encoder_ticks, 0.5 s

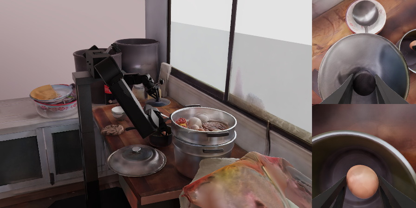R joints -28 22 72 -99 -54 -72 47, 377 -95 71, 39 3 -92, -9 -99 -7, 50. L joints 34 -41 -51 112 49 18 -69, 431 153 238, 44 -30 -85, -57 -82 -1, 34. Camera -326 -1710 923, 35 87 -34, 93 -37 0
1725,2299,2863,926,1431,1229,2586,50,2440,1580,1471,3317,2602,2249,1267,34

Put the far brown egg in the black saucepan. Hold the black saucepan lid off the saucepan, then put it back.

1720,2233,2902,1052,1521,1190,2627,46,2437,1582,1470,3319,2599,2252,1268,30
